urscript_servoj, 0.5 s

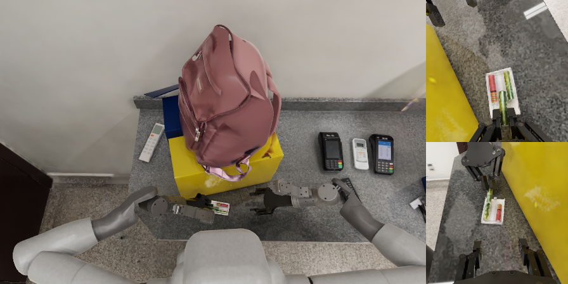R joints 52 85 -79 -117 53 -4 46, 289 -120 78, 6 89 -45, 100 -7 0, 49. L joints -75 69 94 -132 -28 21 -35, 285 35 44, 10 -68 -72, -90 25 -37, 9. Camera 36 28 1091, 44 -1 -90, -3 -100 0
servoj([0.9105, 1.4885, -1.3784, -2.0496, 0.9312, -0.0665, 0.7984]) # right
rq_move(81) # right
servoj([-1.3081, 1.1959, 1.6394, -2.3092, -0.4914, 0.3584, -0.6077]) # left
rq_move(222) # left

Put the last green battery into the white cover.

rq_move(80) # right
servoj([-1.2867, 1.0782, 1.6664, -2.2593, -0.4501, 0.4071, -0.5645]) # left
rq_move(255) # left
